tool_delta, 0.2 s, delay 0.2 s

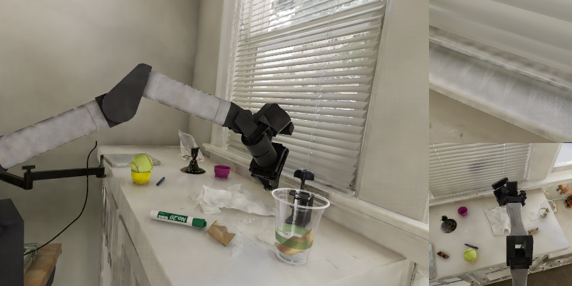R 179 208 730, 51 58 63, 79 -2 -62, 21. Camera 248, 1 14 99, 99 -10 0

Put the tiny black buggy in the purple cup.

R573441482495505502495
